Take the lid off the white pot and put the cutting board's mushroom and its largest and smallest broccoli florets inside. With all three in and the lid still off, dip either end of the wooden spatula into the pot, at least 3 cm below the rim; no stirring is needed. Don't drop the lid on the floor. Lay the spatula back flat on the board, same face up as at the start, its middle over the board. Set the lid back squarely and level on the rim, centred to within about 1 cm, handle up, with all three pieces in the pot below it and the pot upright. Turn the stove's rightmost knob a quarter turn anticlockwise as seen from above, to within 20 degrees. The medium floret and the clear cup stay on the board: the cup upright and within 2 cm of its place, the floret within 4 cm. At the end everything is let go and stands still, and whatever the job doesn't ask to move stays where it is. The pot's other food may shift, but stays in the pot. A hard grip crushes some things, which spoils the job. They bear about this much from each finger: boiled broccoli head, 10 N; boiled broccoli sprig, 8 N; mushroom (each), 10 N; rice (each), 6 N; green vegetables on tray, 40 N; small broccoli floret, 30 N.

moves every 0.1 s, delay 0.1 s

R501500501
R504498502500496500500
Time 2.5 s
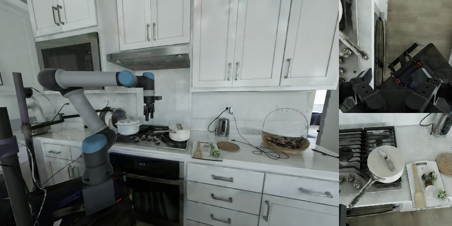C509 R467541444498600500481500402085

R508497505500492500500
R513495508500486500500
R518495512500483500500
R523493515500479500500
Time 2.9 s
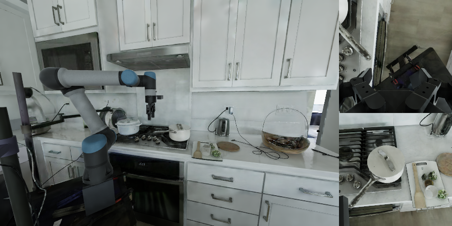C509 R471539447499600500495500400085

R526493518500476500500
R529493521500472500500
R531495524500469500500
R534496528500467500500
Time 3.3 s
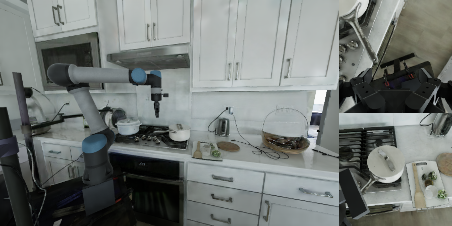C509 R481536454499600500528500404085

R536498531500465500500
R537500535500464500500
R537503538500463501500
R536505541500462501500
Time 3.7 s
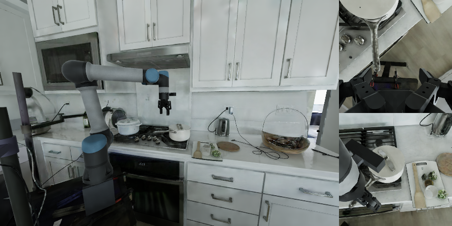C509 R494536466500600500567500425085

R536508543500461501500
R535511545501461500500
R533513546501462500500
R530516547500463500500
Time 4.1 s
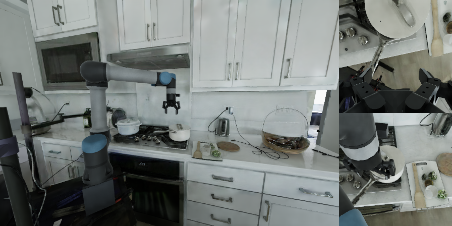C509 R507539482500600500594500465085

R527518547500464500500
R524520547500466500500
R521520544500468500500
R518520542500470500500
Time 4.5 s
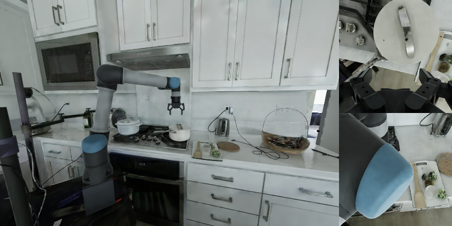C509 R516545498500600500600500507085

R515520539500472500500
R512519535500476501500
R509517530499480501500
R507515524499484501500
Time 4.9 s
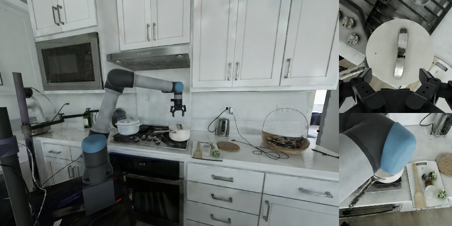C509 R522551511500600500593500538085

R505512518500488500500
R502509511500492500500
R500505506500496500500
R499503502
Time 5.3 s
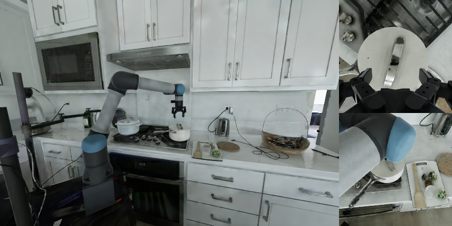C509 R523553516501600500587500549085

R499502501
R499503500
R499503500
R499503500
R499502500
hold
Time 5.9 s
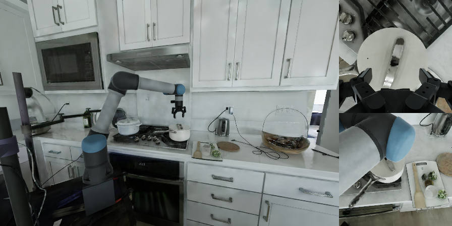C509 R523554516500600500587500549085

hold
R500510498500505500500
R501529493500515500500
R500546488500525500500
R500543487500523501500
R500524492500513500500
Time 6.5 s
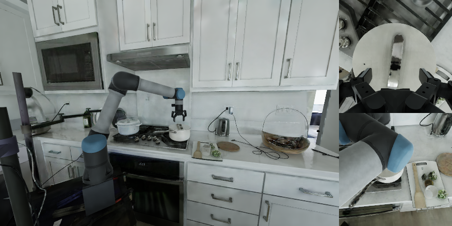C509 R523566513500600500596500527085

R501507497500504500500
hold
hold
hold
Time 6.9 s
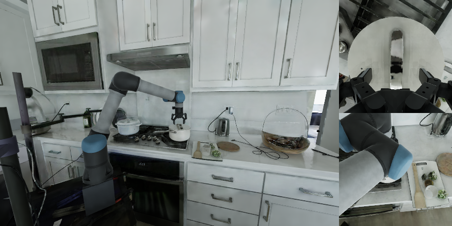C509 R523568512500600500597500524085

hold
R500499500500500500460
R500499500500500500460
R500499500500500500460
R501499500500500500460
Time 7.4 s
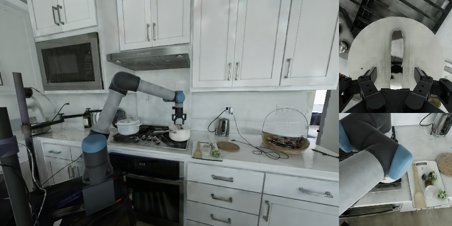C509 R523568512500600500597500524052

R501499500500500500460
R500499500500500500460
R500500500500500500473
R500500500500500500480
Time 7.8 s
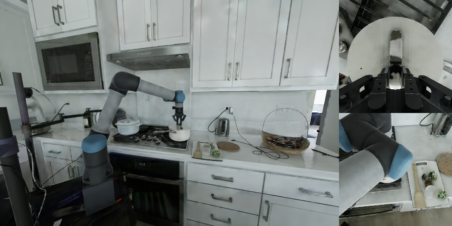C509 R523568512500600500597500524020

R500500500500500500480
R500500500500500500480
R500494500
R500488500
R500483500
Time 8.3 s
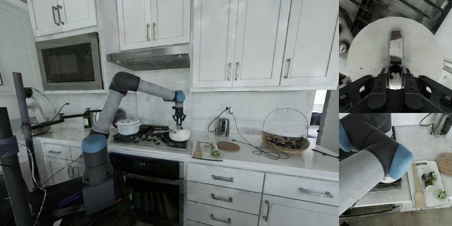C509 R523567512499600499597501524020

R500481500
R500485500
R500489500
R501494501
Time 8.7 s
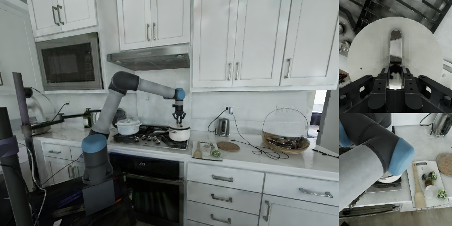C509 R523563512499600499597501524020

R501494501
R501495501
R500496500
R500497500
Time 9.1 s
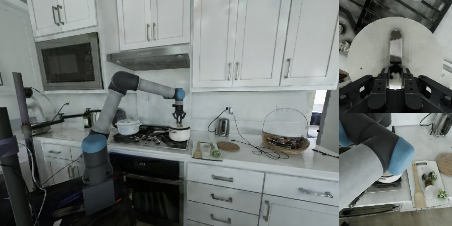C509 R523562512500600499597501524020

R500497500
hold
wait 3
R491500515500498500490
R467500552500494500490
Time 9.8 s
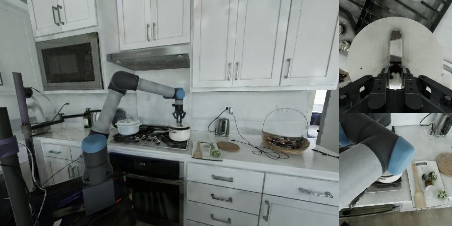C509 R522561513500600500597500524020

R434500594500488500490
R405502617500485500490
R432504578500489501490
R435505563499491501490
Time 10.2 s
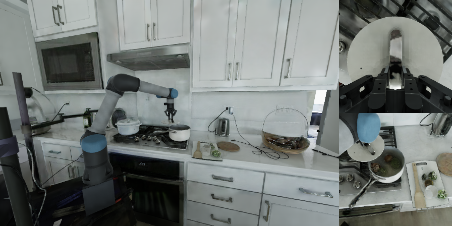C509 R495560547501600501592499539020

R453505542499494501490
R459505537499495500490
R489505509
R500505501
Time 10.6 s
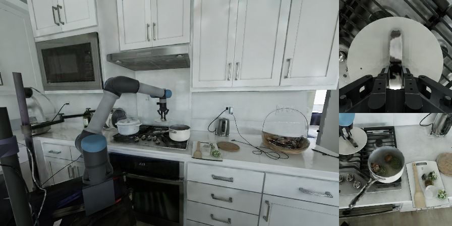C509 R483560557501600500590499544020

R500505500
R500505500
R500505500
R500504500
R500503500
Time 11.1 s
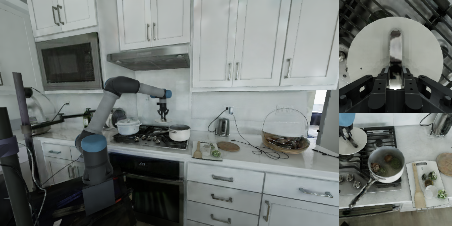C509 R484561558500600500590500544020

hold
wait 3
R501521502
R502567503
R501607501
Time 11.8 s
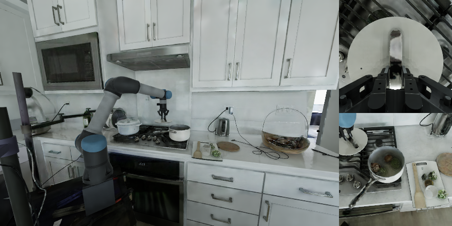C509 R484569558500600500590500544020

R498601497
R497555497
R499515498
hold
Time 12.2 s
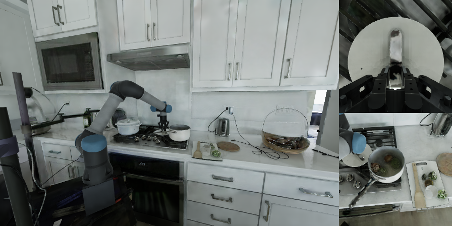C509 R483594558500600500590500544020

hold
hold
R500500500500500500530
R500500500500500500530
R500494500500500500540
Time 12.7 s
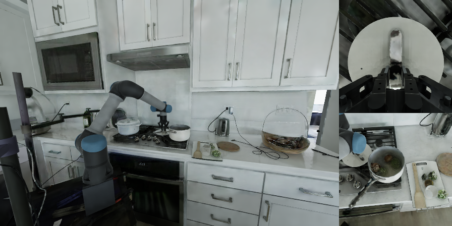C509 R483594558500600500590500544029

R500488500500500500540
R500483500500500500536
R500481500500500500523
R501479501501500500510
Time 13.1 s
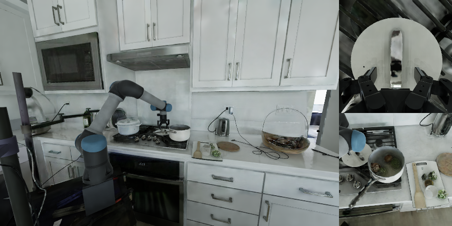C509 R483591557500600499590501544078

R501480501
R501485501
R501491501
R501494501
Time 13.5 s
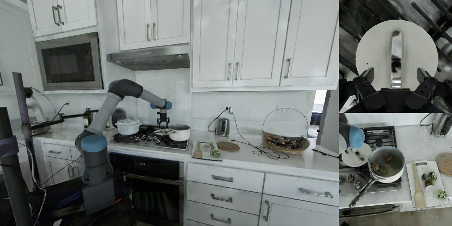C509 R483587557499600499590501544078

R501495501
R501496501
R501496501
R500497500
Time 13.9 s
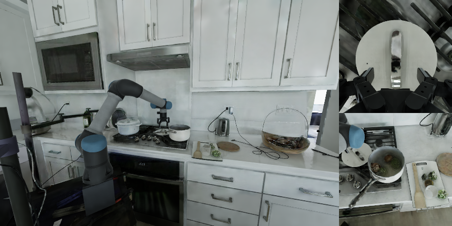C509 R483586557500600500590500544078

R500498500
hold
hold
hold
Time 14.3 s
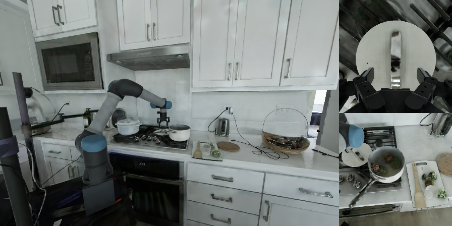C509 R483586558500600500590500544078

hold
R510494493500499500500
R534476475500497500500
R563454449500494500500
R581436426500492500500
R581432414500491500500
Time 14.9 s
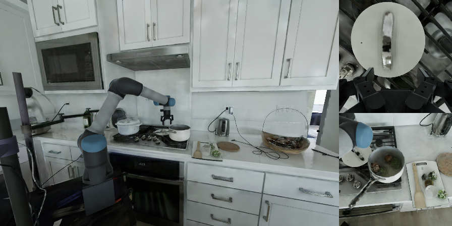C509 R501573543500600500587500549078

R566438419500492499500
R542458442500495499500
R519479472
R505494493
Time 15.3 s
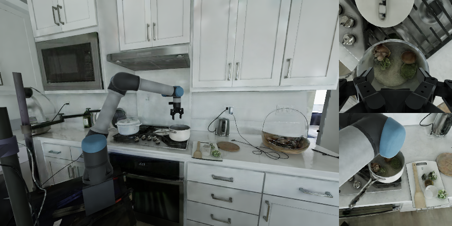C509 R520556520500600500583500555078

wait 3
R507502497
R524509487500498500500
R550519471500496500500
R574531452500493501500
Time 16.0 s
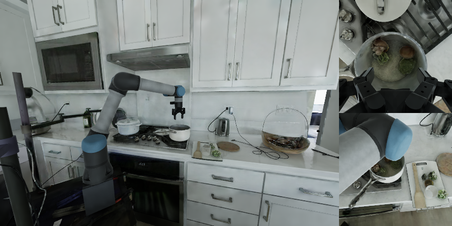C509 R527558516501600500582499557078

R590541435500492501500
R596548419500491501500
R595553407500491500500
R588554400500491500500
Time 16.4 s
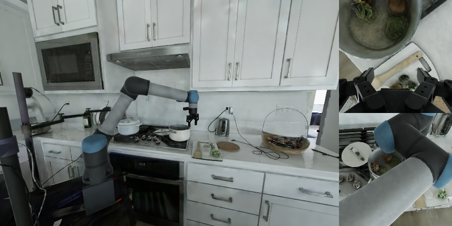C509 R560572489500600500576500565078

R577553399499492500500
R562548408499493501500
R545539424500495501500
R526527451500496501500
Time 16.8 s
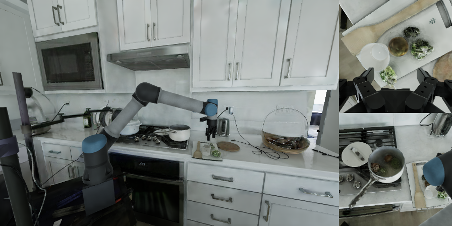C509 R585588456500600500569500572078

R511515477
R503508495
R501506499
R500506499
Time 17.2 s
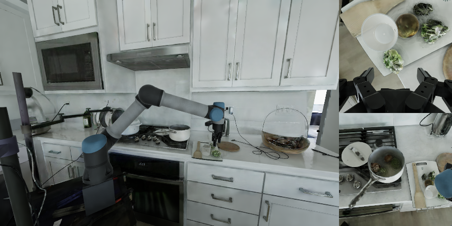C509 R587590451500600500568500573078

R499506499
R499506500
R499504500
R500503500
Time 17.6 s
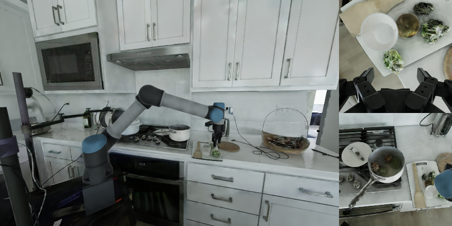C509 R587592450500600500568500573078

hold
hold
hold
hold
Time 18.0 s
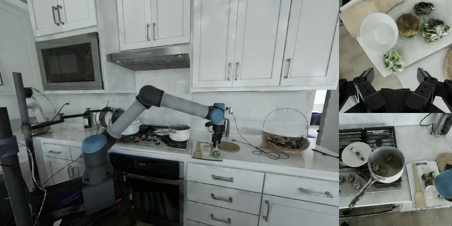C509 R587592450500600500568500573078

R500518499
R498550497500497500500
R496564496500496500500
R496543497500496500500
R498514499
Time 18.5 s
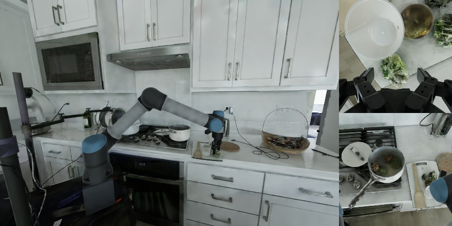C509 R587609449500600500565500576078

hold
hold
hold
R499500500500500500460
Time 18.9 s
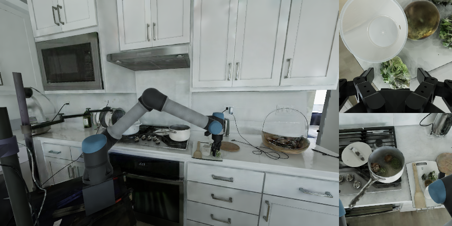C509 R586609449500600500565500576078

R499500500500500500460
R500500500500500500460
R500499500500500500460
R501499500500500500460
